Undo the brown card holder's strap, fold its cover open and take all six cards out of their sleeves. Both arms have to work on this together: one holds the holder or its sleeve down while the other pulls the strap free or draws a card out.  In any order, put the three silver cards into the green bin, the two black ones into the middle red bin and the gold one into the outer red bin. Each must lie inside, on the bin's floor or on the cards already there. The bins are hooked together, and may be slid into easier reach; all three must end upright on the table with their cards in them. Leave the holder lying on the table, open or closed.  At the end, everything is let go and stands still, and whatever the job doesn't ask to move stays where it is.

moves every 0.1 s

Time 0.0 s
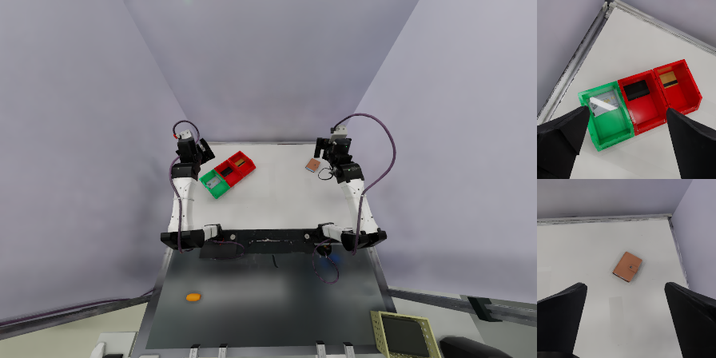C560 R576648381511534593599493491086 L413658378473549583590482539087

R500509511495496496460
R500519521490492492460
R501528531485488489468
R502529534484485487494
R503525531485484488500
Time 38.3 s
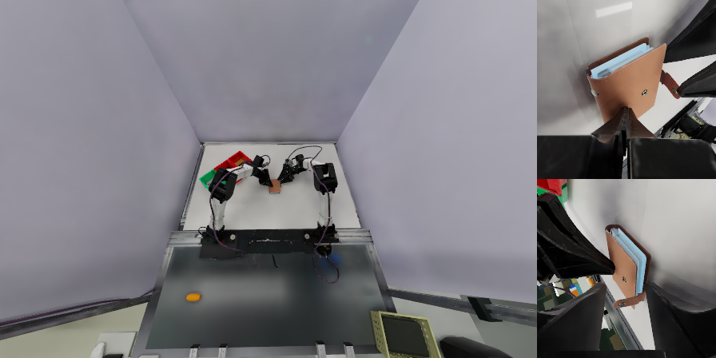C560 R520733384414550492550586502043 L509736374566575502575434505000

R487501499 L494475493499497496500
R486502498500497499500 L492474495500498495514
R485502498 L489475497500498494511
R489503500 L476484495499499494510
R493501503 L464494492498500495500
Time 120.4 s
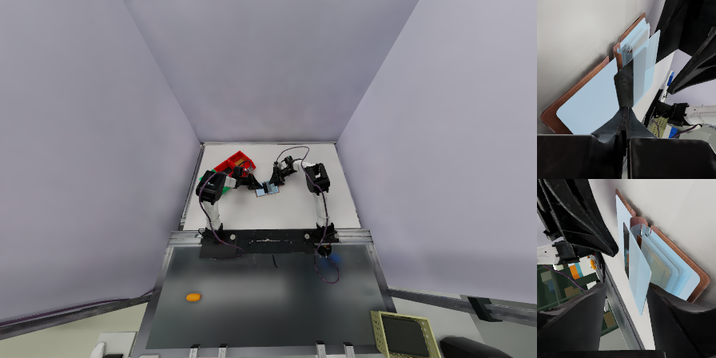C560 R505732375413542477541591510043 L493735370589543516542410509000

R513543499501501486500 L500509500498499503500
R513543499501501486500 L499509501498498503500
R513543499501501486500 L499508501
R513543499501501486500 L500506501
R513543499501501486500 L500503500
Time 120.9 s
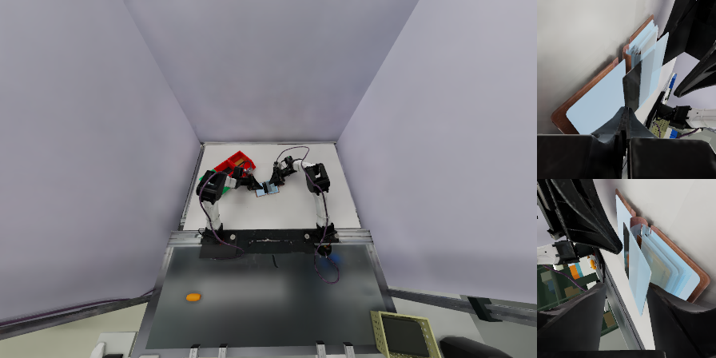C560 R505732375413542477541591510043 L492737371587545517544411510000

R513542499501501486500 L501502500
R513543499501501486500
R513543499501501486500
R513543499501501486500
R513543499501501486500
R513543499501501486500
R513542499501501486500 L499499501500500499514
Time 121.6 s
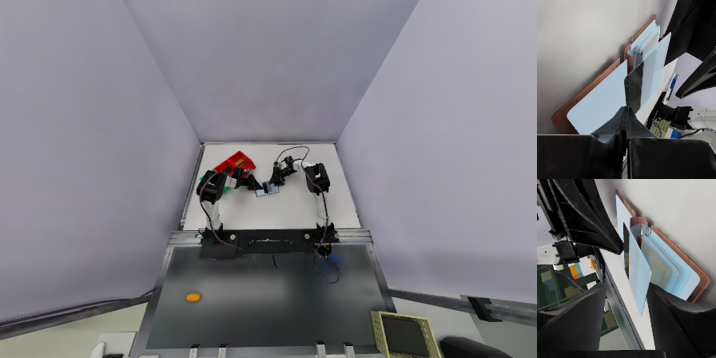C560 R505732375413542477541591510043 L492737370587546516545411510000

R513542499501501486500 L500499501500500499513
R513543499501501486500 L500500500500500499512
R513543499501501486500
R513543499501501486500
R513542499501501486500
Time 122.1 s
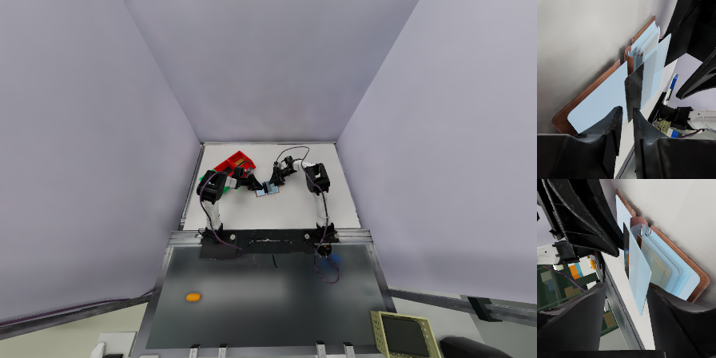C560 R505732375413542477541591510043 L493738371587546517545411510013

R513543499501501486500 L497499498499499501500
R513543499501501486500 L494500497499498503500
R513542499501501486500 L492501496498497505500
R513543499501501486500 L489501495498495507500
R513543499501501486500 L488500495497494508500
R513543499501501486500 L489500496498495507500
R513543499501501486500 L491500499499497505500
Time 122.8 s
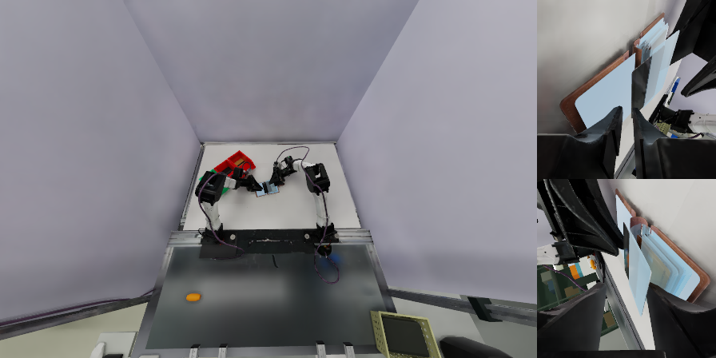C560 R505732375413542477541591510043 L491738369585550518548413514013

R513543499501501486500 L493499500500498504500
R513543499501501486500 L494499500501498503500
R513543499501501486500 L494499500501498503500
R513543499501501486500 L493499500500498503500
R513543499501501486500 L494499501501498503500
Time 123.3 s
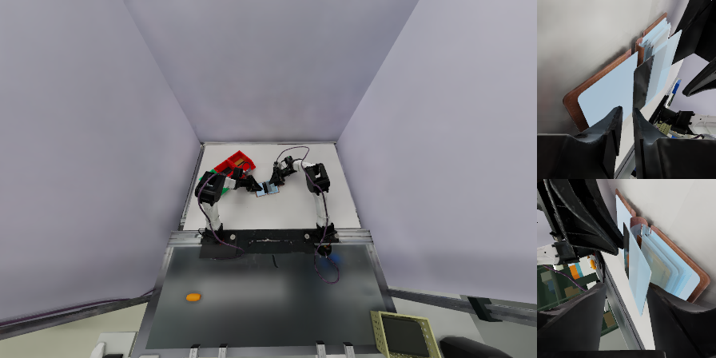C560 R505732375413542477541591510043 L490738369584551518549414515013

R513543499501501486500 L496499501
R513543499501501486500 L497499502
R513543499501501486500 L499498502
R513543499501501486500 L500498502
R513543499501501486500 L500498502
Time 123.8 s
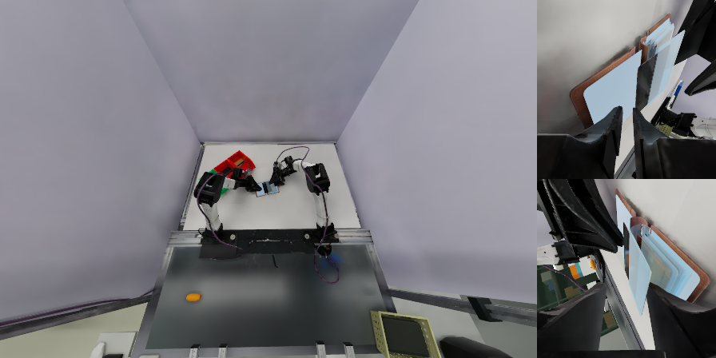C560 R505732375413542477541591510043 L489738369583553520551415515013

R513543499501501486500 L500498501
R513542499501501486500 L501498501
R513543499501501486500 L501498501
R513543499501501486500 L501498501
R513543499501501486500 L501498501
R513543499501501486500 L501498501
R513543499501501486500 L501498501
R513543499501501486500 L501498501
R513543499501501486500 L501498501
R513543499501501486500 L501498501
R513543499501501486500
R513543499501501486500
R513543499501501486500
R513543499501501486500 L505499501500501499500
R513543499501501486500 L509500502500503499500
R513543499501501486500 L512500503501503499500
R513543499501501486500 L515500504501504499500
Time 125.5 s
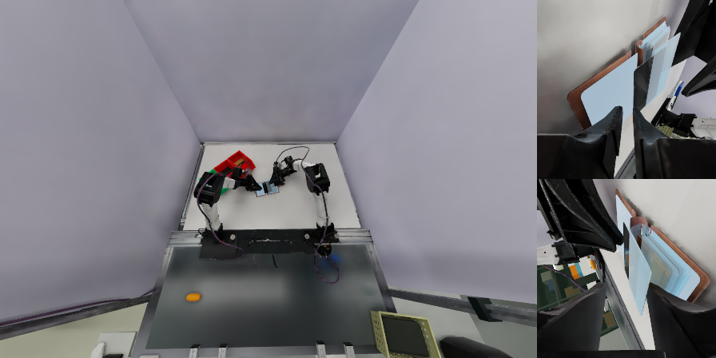C560 R505732375413542477541591510043 L490737370583552521550415514013

R513543499501501486500 L514502504500504499500
R513543499501501486500 L516504502499504499500
R513542499501501486500 L515507501498504500500
R513542499501501486500 L515509500498504500500
R513543499501501486500 L512508500498504500500
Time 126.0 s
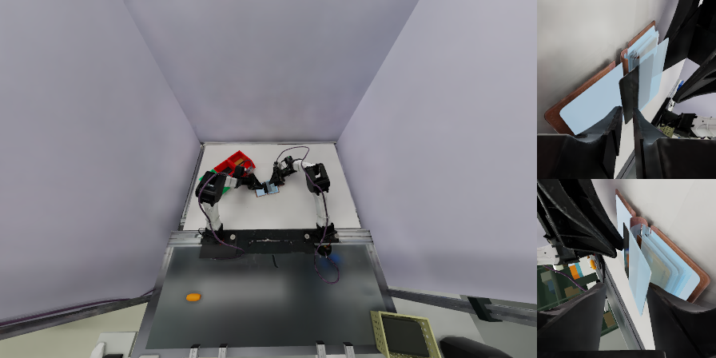C560 R505732375413542477541591510043 L493736372584551519550414510013

R513543499501501486500 L509508499498503500500
R513543499501501486500 L507508498497502500500
R513542499501501486500 L506508498497502500500
R513542499501501486500 L506508498497502500500
R513543499501501486500 L506508498497502500500
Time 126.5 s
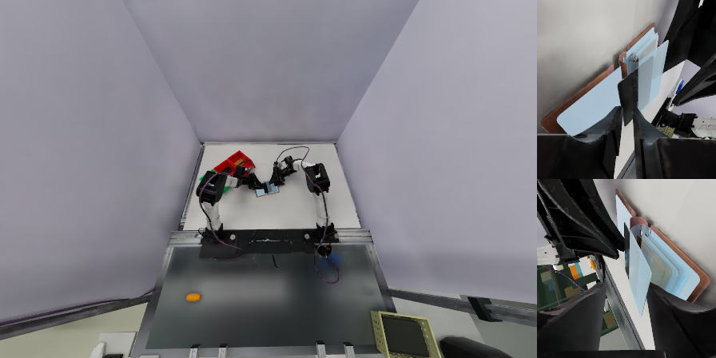C560 R505732375413542477541591510043 L494737372584551519550414510013

R513543499501501486500 L505507497497502500500
R513542499501501486500 L504503497
R513542499501501486500 L502503497
R513543499501501486500 L500503497
R513543499501501486500 L500503497
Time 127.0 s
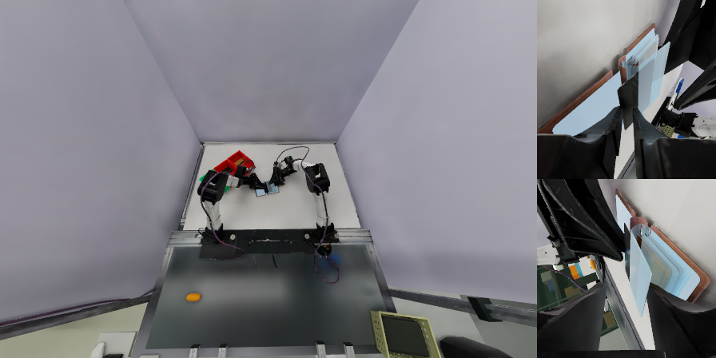C560 R505732375413542477541591510043 L495738372585550517550414509013

R513543499501501486500 L500503497
R513542499501501486500 L499503497
R513543499501501486500 L499503497
R513543499501501486500 L499503497
R513543499501501486500 L499503497
R513542499501501486500 L499503497
R513543499501501486500 L499503497
R513543499501501486500 L499503498
R513543499501501486500 L500503498
R513543499501501486500 L500502498
R513543499501501486500 L499502499
R513542499501501486500 L499502499
R513542499501501486500 L499502499
